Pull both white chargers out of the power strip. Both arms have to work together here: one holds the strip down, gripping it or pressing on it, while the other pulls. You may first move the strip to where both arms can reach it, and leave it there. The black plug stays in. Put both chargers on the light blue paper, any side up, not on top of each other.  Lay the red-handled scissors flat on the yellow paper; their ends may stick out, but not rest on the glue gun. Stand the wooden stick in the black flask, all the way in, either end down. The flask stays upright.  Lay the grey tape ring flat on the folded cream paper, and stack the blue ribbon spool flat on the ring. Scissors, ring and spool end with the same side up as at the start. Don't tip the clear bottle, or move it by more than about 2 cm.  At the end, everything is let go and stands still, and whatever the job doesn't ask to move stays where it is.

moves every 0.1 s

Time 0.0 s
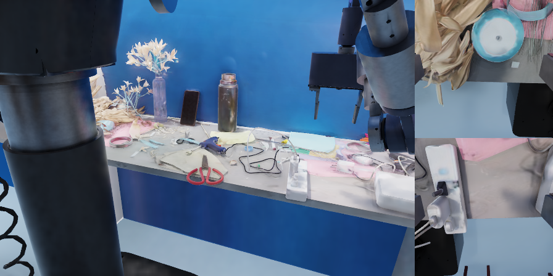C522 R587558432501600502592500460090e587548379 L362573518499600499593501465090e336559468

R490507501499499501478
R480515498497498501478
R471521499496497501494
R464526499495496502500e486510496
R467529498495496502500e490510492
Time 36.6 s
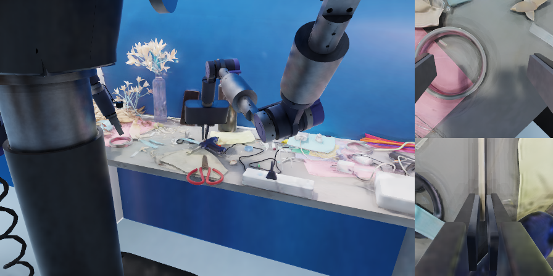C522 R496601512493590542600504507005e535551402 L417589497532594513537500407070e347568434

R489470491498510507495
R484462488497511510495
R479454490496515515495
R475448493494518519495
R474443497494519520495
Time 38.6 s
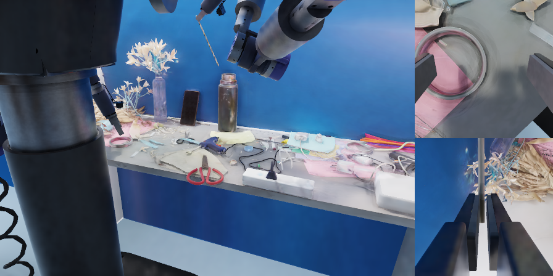C522 R493489535445555562454541422005e521512431 L417589497532594513537500407070e347568434

R540484522494521520495
R540491521494521520495
R542496519494521520495e514510497
R543501516494520520495e517513497
R538503513496516515495
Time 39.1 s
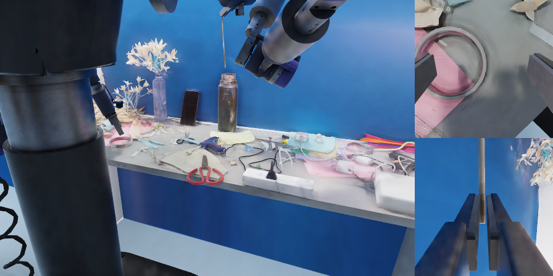C522 R516485545453544577417508445005e526514431 L417589497532594513537500407070e347568434

R529502509497513512495
R515501504498507507495
R503501501e506503500
Re506502500
hold
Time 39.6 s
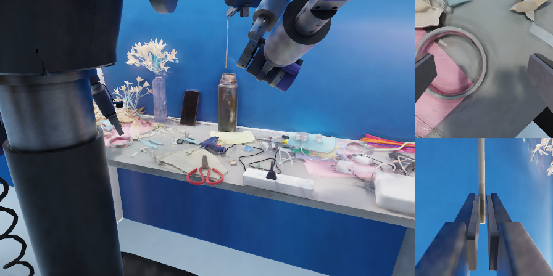C522 R521485547456542580412499452005e527516430 L417589497532594513537500407070e347568434

hold
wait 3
R503509500
R505518499
R505533499
R504545499e507530482
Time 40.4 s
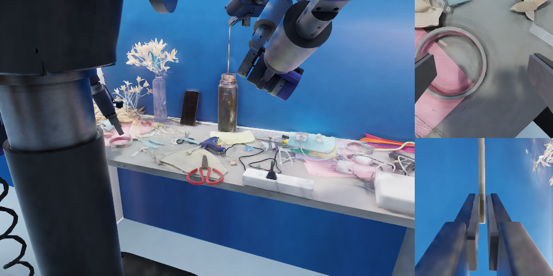C522 R523496547456542580412499452005e528522427 L417589497532594513537500407070e347568434

R502554500499500499495e507532480
R501558500
R499558501496500498495
R498557502493500497495
R498551503493500496495
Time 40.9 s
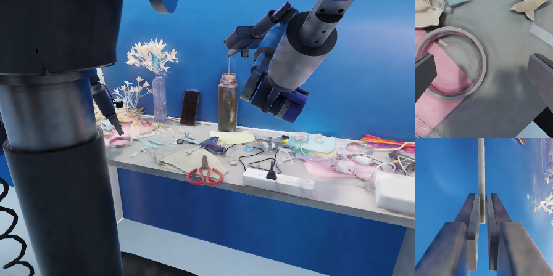C522 R523523548457547577412499452005e529534418 L417589497532594513537500407070e347568434

R499547503493500496495
R499538501495500497495
R500527501497500498495
R500518500e506506496
R500511500e506506496
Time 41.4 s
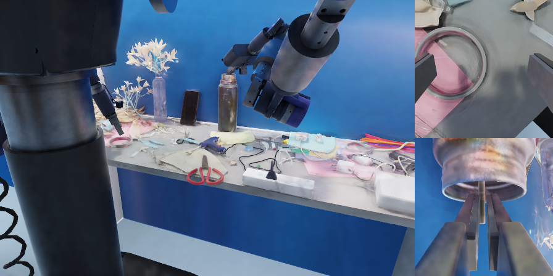C522 R522542548460556573412500452005e530537416 L417589497532594513537500407070e347568434

R500506500
hold
hold
hold
R500499500500500500514
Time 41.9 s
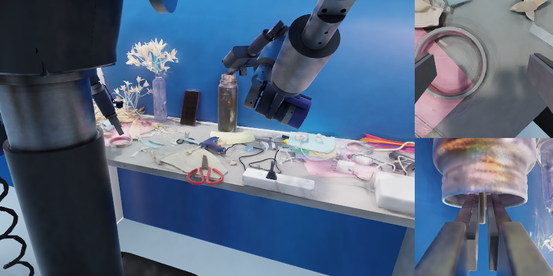C522 R522543549460556573412500452009e531537415 L417589497532594513537500407070e347568434

R500499500500500500506
hold
hold
hold
hold
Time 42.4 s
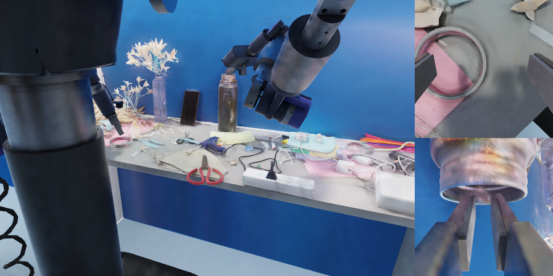C522 R522542549460555574412500452011e531537415 L417589497532594513537500407070e347568434

R503493496
R504487492
R508482484500499500500
R511478476500498499500
R509485467498491496540
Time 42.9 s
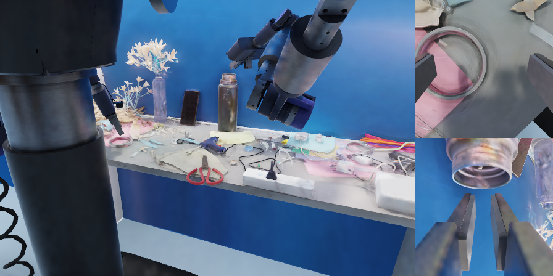C522 R526535540458557571414501449020e534538415 L417589497532594513537500407070e347568434

R505493460497485493540
R499504457495477488540
R491514456494470485519
R489518456493467484500
R487521455492465483500
